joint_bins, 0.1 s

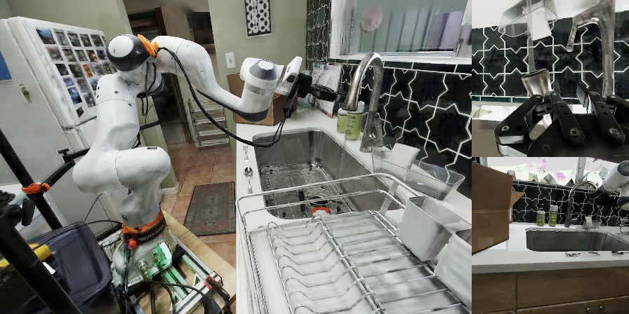R joints 57 37 -98 -124 -39 183 79, 614 -362 508, 50 -78 -38, 85 53 1, 33. Camera -122 -626 682, 60 67 -44, 70 -70 -13

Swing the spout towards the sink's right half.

125 128 129 129 128 129 128 98
